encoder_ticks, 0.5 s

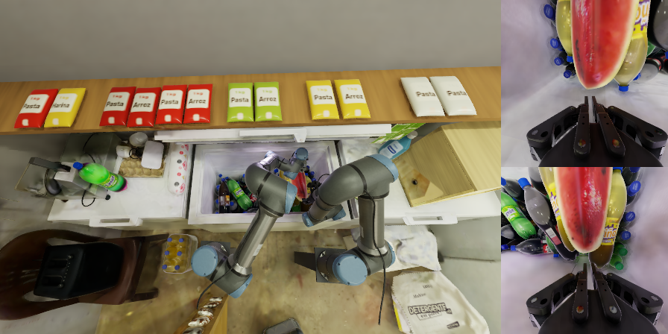R joints -66 -135 -143 10 98 16, 358 -248 328, -4 13 -99, 13 -98 -14, 10. L joints -118 -155 -75 -22 91 143, 661 -194 339, 28 -13 -95, -12 98 -17, 9. Camera 64 91 1627, 38 4 -92, 6 -100 -2
1300,511,420,2156,3163,2233,10,704,286,1199,1792,3079,3672,9

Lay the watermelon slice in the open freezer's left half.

1304,458,413,2231,3169,2243,10,715,256,1211,1815,3043,3687,9
